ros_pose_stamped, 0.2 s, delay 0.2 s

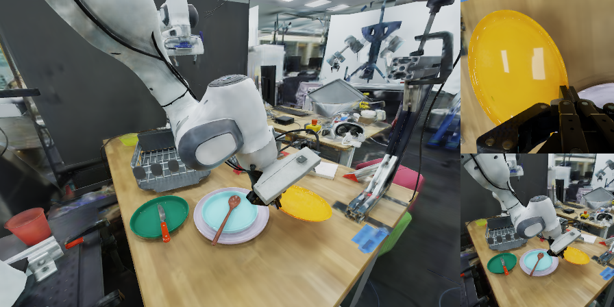R 607 -186 109, 37 -6 -93, -91 16 -37, 3. Camera 293 -439 447, 51 75 -43, 81 -58 -5
pose: {position: {x: 0.6069, y: -0.1865, z: 0.1090}, orientation: {x: -0.634, y: 0.750, z: -0.143, w: 0.125}}
gripper: {position: 0.0028}

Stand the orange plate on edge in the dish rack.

pose: {position: {x: 0.5400, y: -0.0763, z: 0.1932}, orientation: {x: -0.632, y: 0.769, z: -0.073, w: 0.062}}
gripper: {position: 0.0000}
